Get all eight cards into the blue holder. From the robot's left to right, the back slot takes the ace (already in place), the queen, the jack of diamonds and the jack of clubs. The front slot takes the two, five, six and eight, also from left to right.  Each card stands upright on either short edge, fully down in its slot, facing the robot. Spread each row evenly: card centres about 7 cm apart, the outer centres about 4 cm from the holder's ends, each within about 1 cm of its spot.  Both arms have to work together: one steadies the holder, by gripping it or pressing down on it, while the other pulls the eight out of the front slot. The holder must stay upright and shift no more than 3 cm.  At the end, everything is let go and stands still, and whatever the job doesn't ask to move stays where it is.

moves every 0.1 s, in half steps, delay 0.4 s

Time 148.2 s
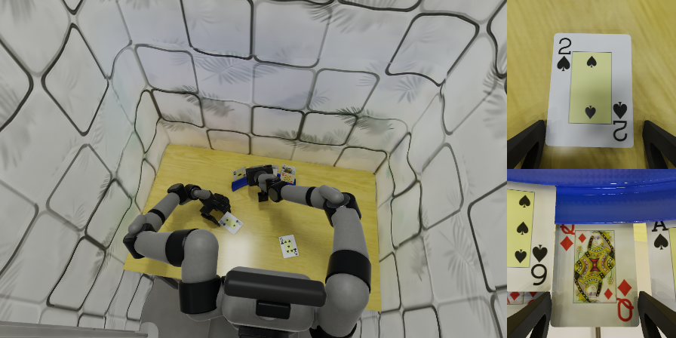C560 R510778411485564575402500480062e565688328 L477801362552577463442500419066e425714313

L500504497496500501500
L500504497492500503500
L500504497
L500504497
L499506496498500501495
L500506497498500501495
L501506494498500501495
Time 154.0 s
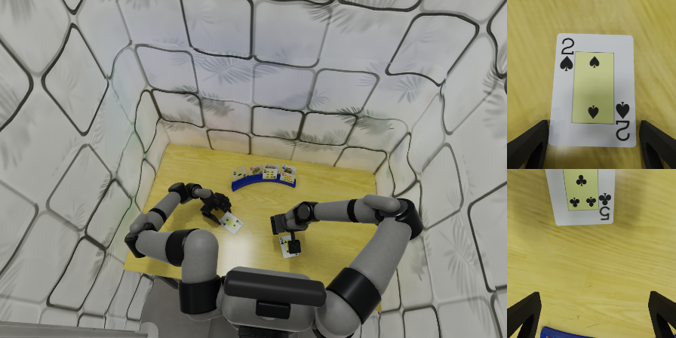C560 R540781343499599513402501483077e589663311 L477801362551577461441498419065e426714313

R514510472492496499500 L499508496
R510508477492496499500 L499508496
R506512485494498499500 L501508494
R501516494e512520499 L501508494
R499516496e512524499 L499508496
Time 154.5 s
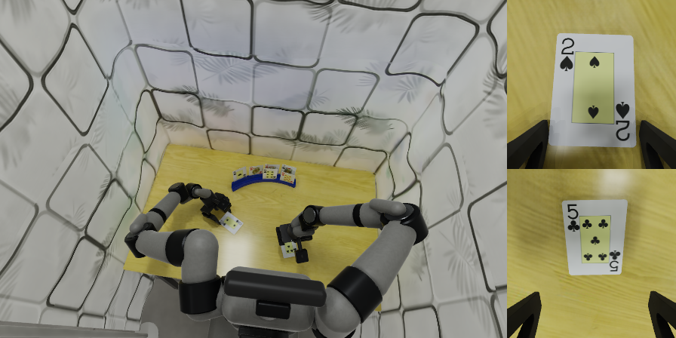C560 R544783335499600503402500481077e592664310 L477801362551577461441498419065e426714313

R500514497 L499508496
R503512500 L501508494
R502512503 L501508494
R500512503 L499508496
R497508502 L499508496
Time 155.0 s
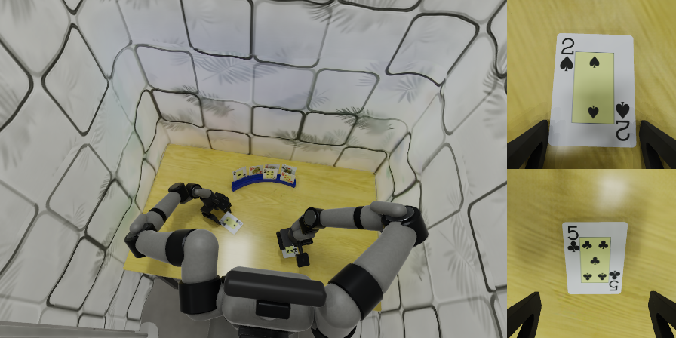C560 R544786332499600500402499480077e593667310 L477801362551577461441498419065e426714313

R497504502 L499508496
R498502504 L499508496
R498502504 L501508494
R498502504 L499508496
L499508496
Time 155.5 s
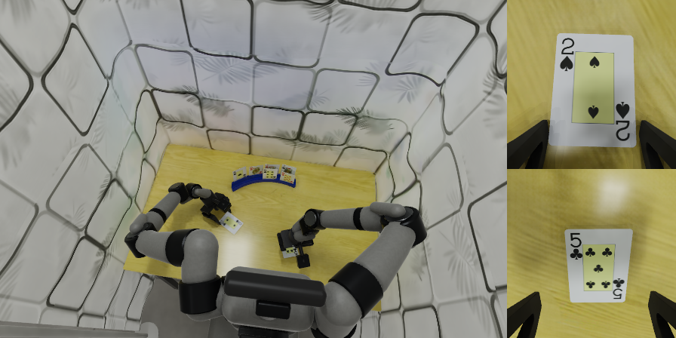C560 R545788332499600499402499480077e593669310 L477801362551577461441498419065e426714313

L499508496
L499508496
L499508496
L499508496
L499508496
L501508494
L499508496
R497522502 L499508496500500500500
R495542504 L501506494
R493546498 L501506494502500499500
R492536493 L499506496
R492528496500502500500 L499506496
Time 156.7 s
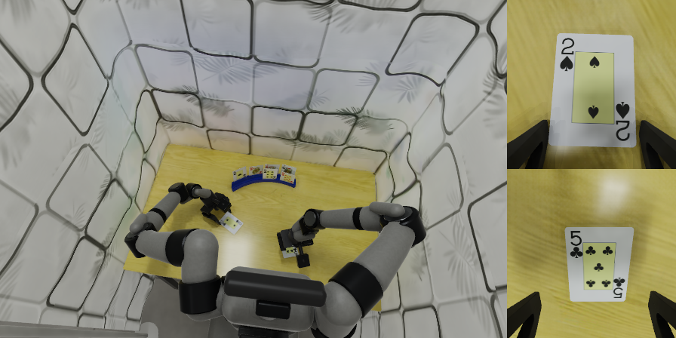C560 R545790333500600501402500480077e593670311 L477801362551577461441498419065e426714313

R493524498 L501506494502498499500
R496516498 L501504494
R499512498e506518498 L499504496
R500510500e508516497 L499504496
R505512494 L499504496
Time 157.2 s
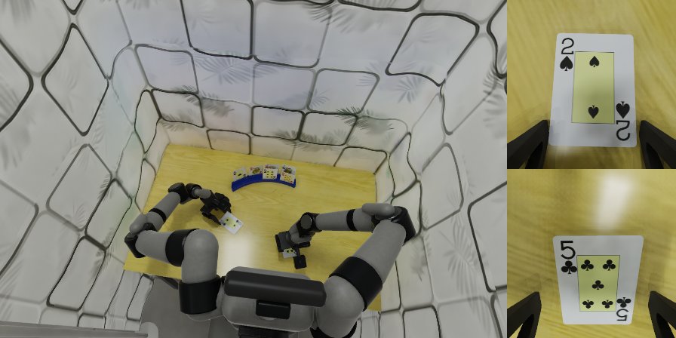C560 R543799333500600501402500481077e591677314 L477801362552577462441499419065e426714313

R511514491 L499504496
R509514493 L501504494
R506512495 L499504496
R505508494 L499504496
R502506493 L499504496
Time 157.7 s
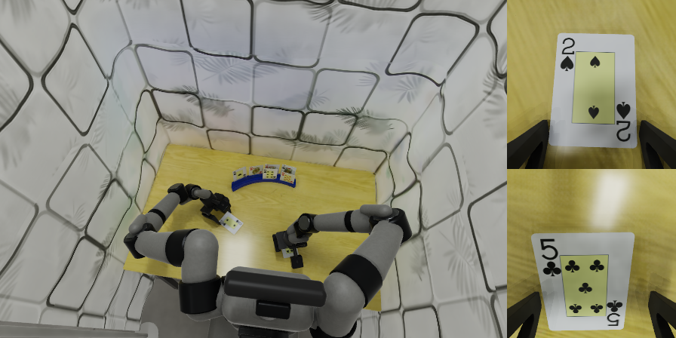C560 R542801334499600502402499481077e591681314 L477801362552577463442500419065e425714313

R502506493 L501504494
R502506493 L501504494
R502506493 L499504496
R504504495 L499504496
R504504495 L499504496
R504506495 L499504496
R504506495 L499504496
R502506493 L499504496
R504506495 L501504494
R502506493 L499504496
R502506493 L499504496
R504504495 L499504496
R504504495497500500495 L499504496
R502506493497500500495 L499504496
R502506493499500498495 L499504496
R501506494500500500495 L499504496
R499504493498500501495 L499504496
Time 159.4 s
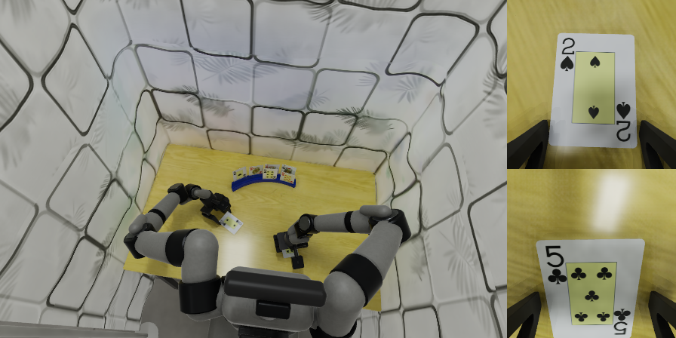C560 R543802334499600501402500481075e591681314 L477801362552577463442500419065e425714313

R499504493498500501495 L499504496
R501506492497500500495 L499504496
R501506492497500500495 L499504496
R501506492497500500495 L499504496
R501504492499500498495 L499504496
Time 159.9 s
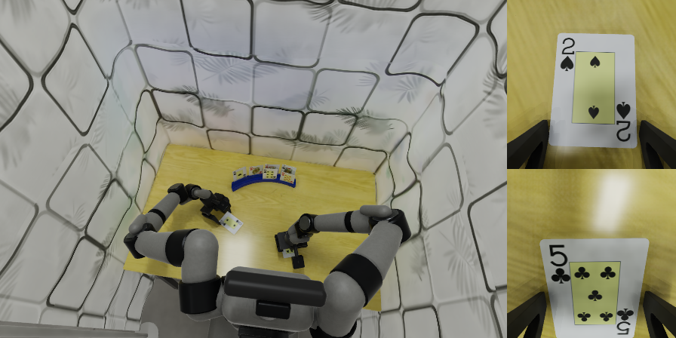C560 R543802334500600501402500481069e591681314 L477801362552577463442500419065e425714313

R503504490497500500495 L499504496
R500504490498500501495 L499504496
R501504492498500501495 L499504496
R503504490497500500495 L499504496
R501504492497500500507 L499504496
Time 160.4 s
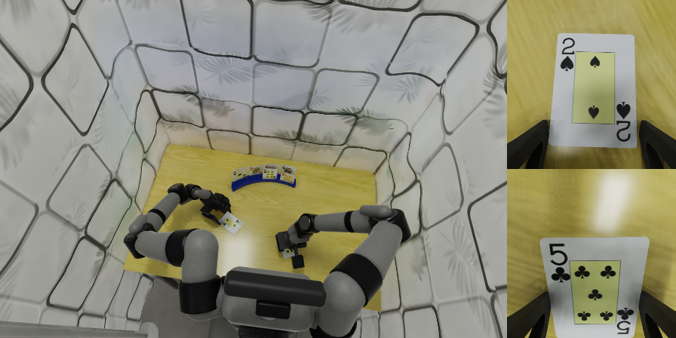C560 R543802335500600501402500481063e591682314 L477801362552577463442500419065e425714313

R503504490 L499504496
R503504490 L499504496
R503504490 L499504496
R501502492 L499504496
R501504492 L499504496
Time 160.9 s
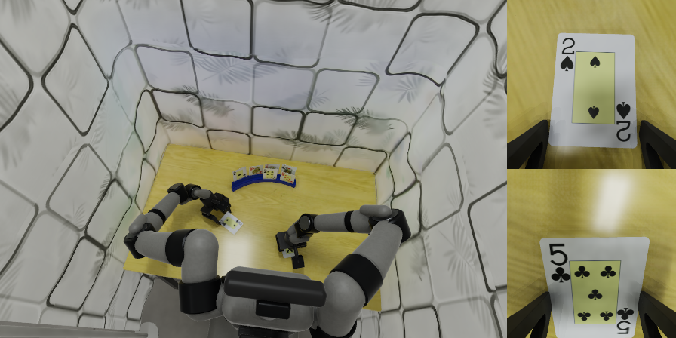C560 R543802335500600501402500481062e591682314 L477801362552577463442500419065e425714313

R501504492 L499504496
R501502492 L501504494
R501502492 L499504496
R502502493 L499504496
R502502493 L499504496
R502504493 L501504494
R502504493 L499504496
R502502493 L499504496500500500495
R502502493 L499504496500500500495
R502502493 L498504494498500501495
R502504493 L499504496498500501495
R502504493 L499504496500500500495
R502502493 L499504496500500500495
R502502493 L499504496498500501507
R502504493 L499504496
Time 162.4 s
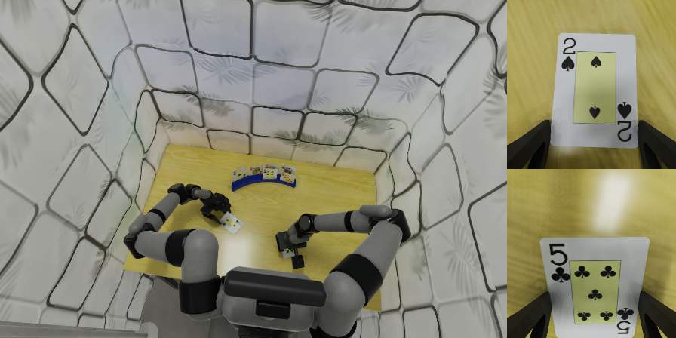C560 R543802335500600501402500481062e591682314 L477801362552577463442500419062e425714313

R502504493 L499504496
R502502493 L499504496
R502502493 L498504494
R502504493 L499504496
R502504493 L499504496
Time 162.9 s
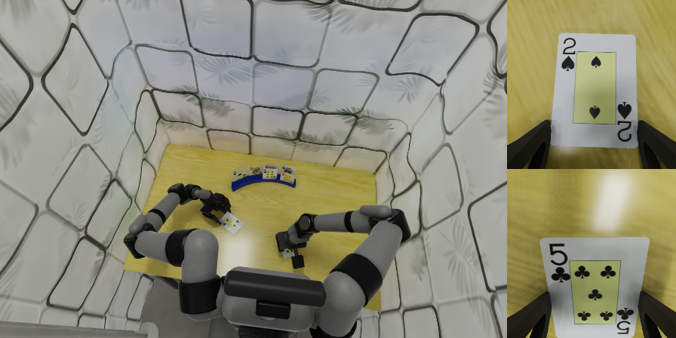C560 R543802335500600501402500481062e592681314 L477801362552577463442500419062e425714313

R502502493 L499504496
R502502493 L499504496
R502504493 L499504496
R502504493 L499504496
R502502493 L499504496
R502502493 L499504496
R502482496500500500504 L499504496
R500460500 L498504494
R502466503500530500500 L499504496
R510482510500562497500 L499504496
R509496505500576497500 L499504496
R505500494499576498500 L499504496
R504500495499576498500 L499504496
R505498496497574500500 L499504496
R502498493498542501500 L499504496
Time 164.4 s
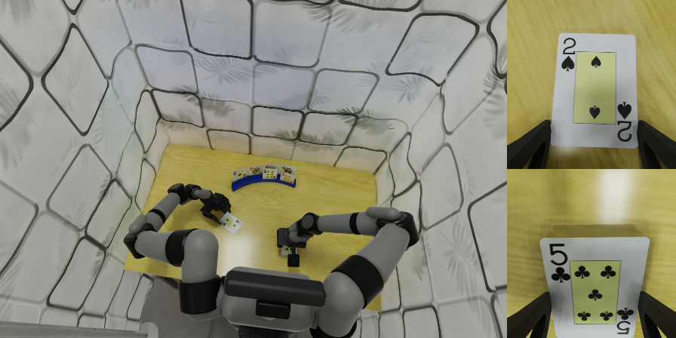C560 R543798335500600502401499516062e596680311 L477801362552577463442500419062e425714313

R497498490499512498500 L499504496
R496504495 L499504496
R499512498 L499504496
R499516498 L499504496
R502516503 L499504496
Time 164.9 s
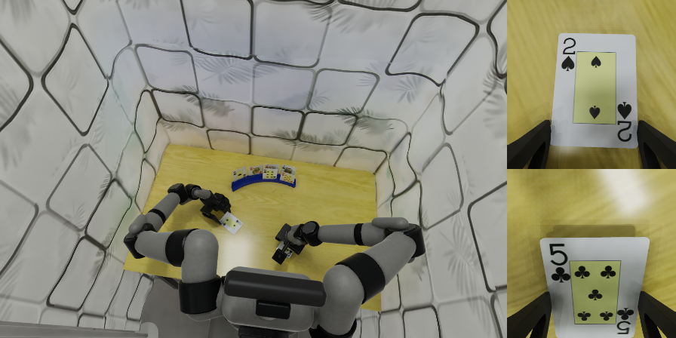C560 R543798334500600502419499559062e600685307 L477801362552577463442500419062e425714313

R500508503 L499504496
L499504496
R498498504501500502517 L499504496
R499498506501500502517 L499504496
R500498503501500502511 L499504496
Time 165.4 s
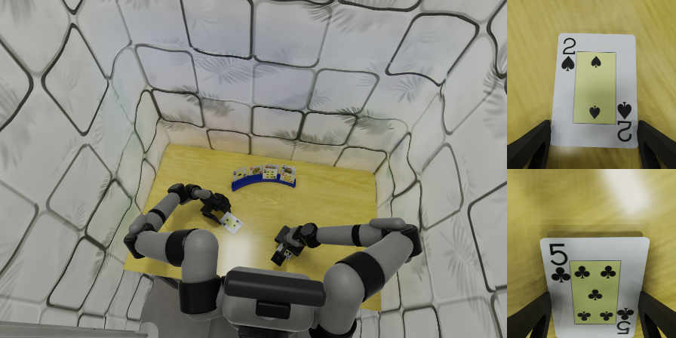C560 R542801333501600500419501559062e600687307 L477801362552577463442500419062e425714313

L499504496
L499504496
L499504496
L499504496
R501480502498500501500 L499504496
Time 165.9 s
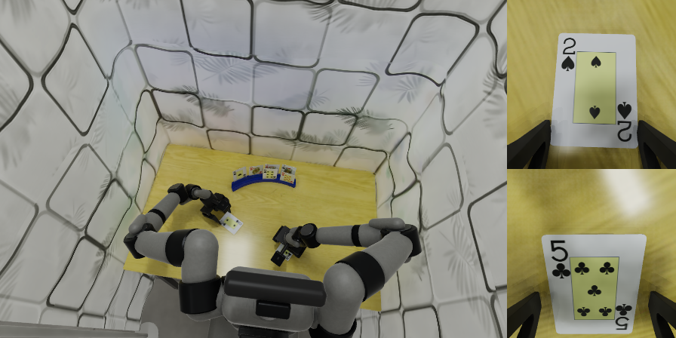C560 R542801333500600500419500559077e600686307 L477801362552577463442500419062e425714313

R502462503495500504500 L499504496
R510452510483500511500 L499504496
R516452521475500517500 L499504496
R527458525472500516500 L499504496
R530466520469502516500 L499504496
R523470517469500519500 L499504496
R521474517468500520500 L499504496
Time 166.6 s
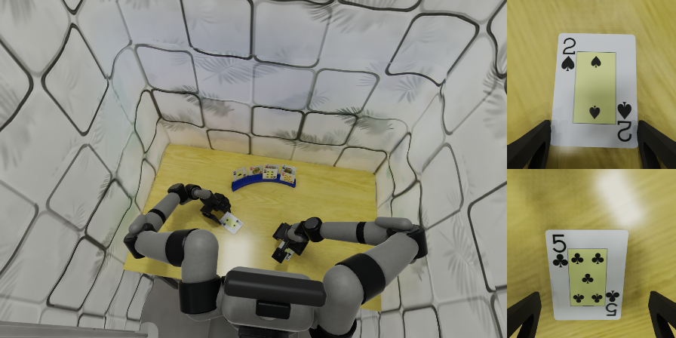C560 R542792336489599488418498558077e601682306 L477801362552577463442500419062e425714313

R520484510468500520500 L499504496
R516488511468500520500 L499504496
R510492513469498522500 L499504496
R510498513472498519500 L499504496
R504502505480498513500 L499504496
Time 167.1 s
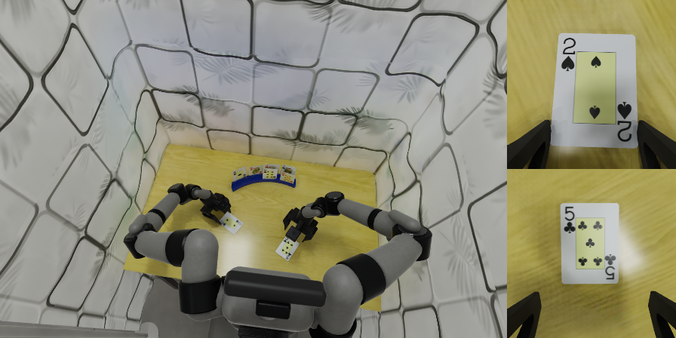C560 R548784342471588463419499559077e601684307 L477801362552577463442500419062e425714313

R496510495489498506500 L499504496
R494512492 L499504496
R494512492 L499504496
R495510494 L499504496
R496510495 L499504496
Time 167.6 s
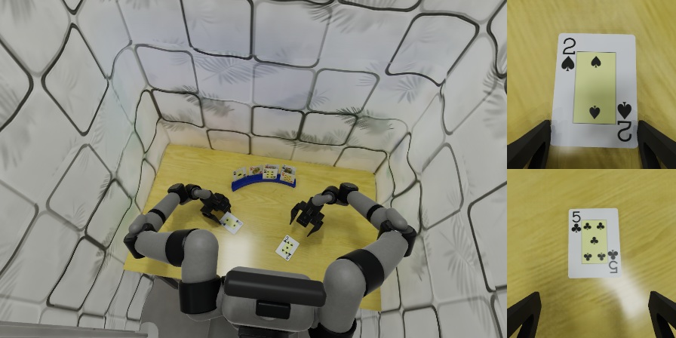C560 R551784345462578450420500560077e599692310 L477801362552577463442500419062e425714313

R496510495 L499504496
R495512496 L499504496
R496508498 L499504496
R497502500 L499504496
L499504496
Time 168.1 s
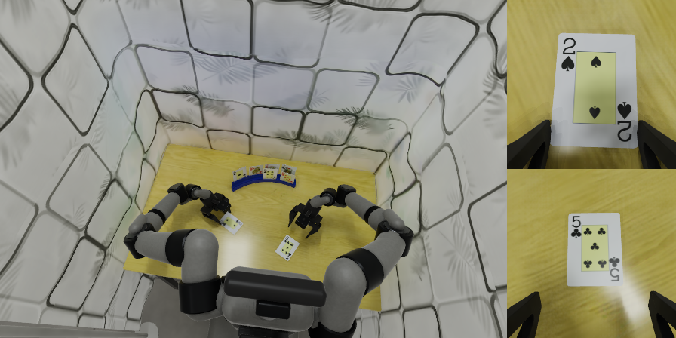C560 R550786343463577448419500559077e598694311 L477801362552577463442500419062e425714313

L499504496
L499504496
L499504496
L499504496
L499504496
L499504496
L499504496
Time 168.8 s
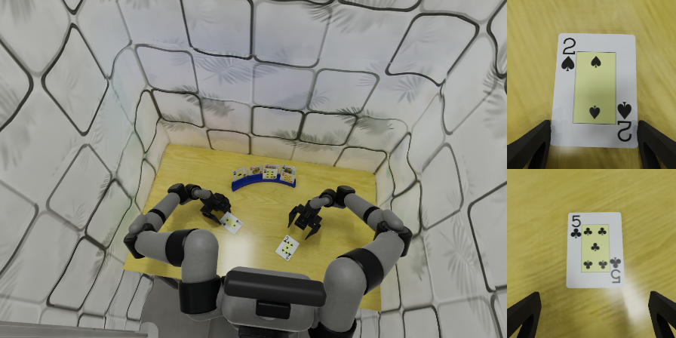C560 R550787343462577448419500559077e598695311 L477801362552577463442500419062e425714313

L499504496
L499504496
L499504496
L499504496
R493524491 L499504496
R487544483 L499504496
R485538481 L499504496
R488530484 L499504496
R493528491 L499504496
R493530491 L499504496
R491526489 L499504496
R495518494 L499504496
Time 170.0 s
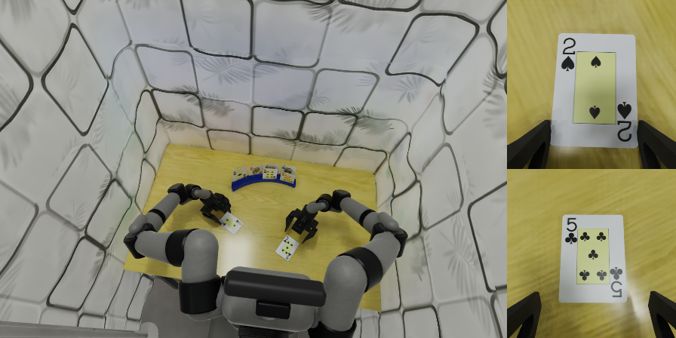C560 R547794340462577448419499558077e596699311 L477801362552577463442500419062e425714313

R498516497 L499504496
R500516497 L499504496
R498514497 L499504496
R497510500 L499504496
R497510500 L499504496
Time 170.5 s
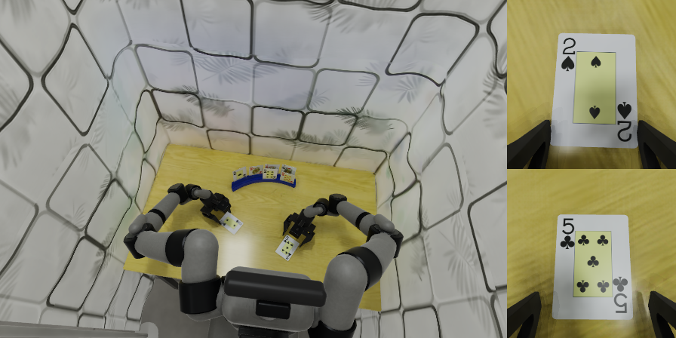C560 R546799338462577448419499558077e595702311 L477801362552577463442500419062e425714313

R499512498 L499504496
R499510498 L499504496
R500508500 L499504496
R500510500 L499504496
R500510500499502498495 L498504494
